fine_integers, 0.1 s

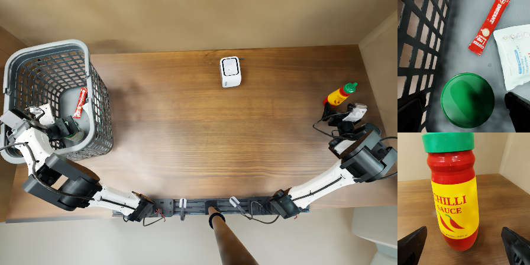R 411 -583 60, 98 -9 -19, -10 -99 -4, 98. L 314 590 118, 44 17 -88, 37 -93 0, 97. Camera 43 34 905, 29 1 -96, -2 -100 -2
41080,-58328,5971,23966,-1578,19758,9789,31442,58977,11844,-29089,-5551,-7243,9733

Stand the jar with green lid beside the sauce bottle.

39876,-57543,6989,23933,-1171,19795,9813,31535,58813,10840,-29238,-5551,-7097,9808
